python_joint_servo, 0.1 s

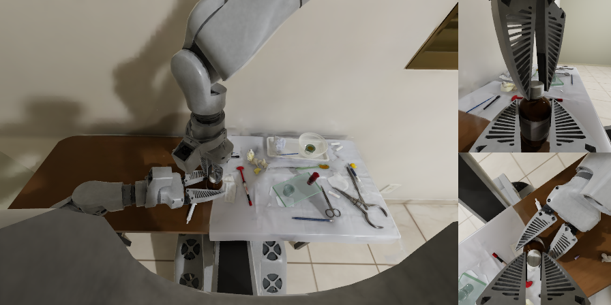R joints 49 -3 -122 -119 50 -36 41, 168 63 109, 0 0 -100, 58 81 0, 28. L joints 103 49 6 -107 -26 -15 -49, 171 53 57, 29 -92 -27, -95 -30 0, 62. Base. Head 0 52. Camera -115 23 593, 61 -1 -79, 0 -100 1
right.servo_j([0.856, -0.053, -2.124, -2.079, 0.867, -0.622, 0.709])
right.gripper.move(0.028)
left.servo_j([1.799, 0.857, 0.105, -1.872, -0.451, -0.266, -0.863])
left.gripper.move(0.062)
base.move(0.000, 0.000, 0.000)
head.move(0.000, 0.914)

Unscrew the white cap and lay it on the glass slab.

right.servo_j([0.876, -0.065, -2.153, -2.084, 0.698, -0.454, 0.786])
right.gripper.move(0.021)
left.servo_j([1.799, 0.857, 0.105, -1.872, -0.450, -0.265, -0.863])
left.gripper.move(0.055)
head.move(0.000, 0.913)
